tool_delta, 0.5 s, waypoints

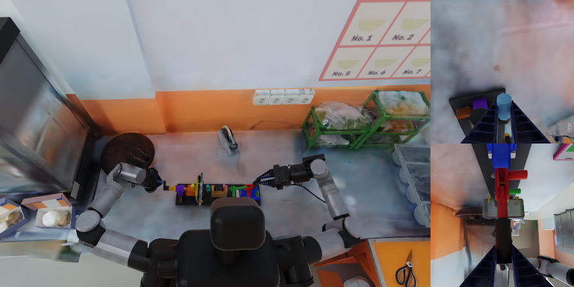R 222 1108 474, -85 53 2, -1 2 -100, 20. L -284 1216 510, 22 94 24, 1 -25 97, 16. Camera 1320, 1 85 53, 100 -1 0

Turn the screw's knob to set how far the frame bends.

R466502550499558498480 L500500500500500500484
